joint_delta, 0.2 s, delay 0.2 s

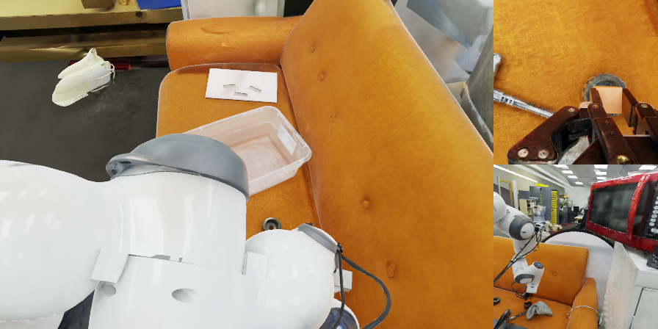R joints -20 74 18 -102 29 172 66, 534 20 84, 6 34 -94, 94 -34 -7, 25. Camera 360 -199 984, 7 60 -79, 99 -12 0

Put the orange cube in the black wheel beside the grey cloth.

R520515481537495464516475
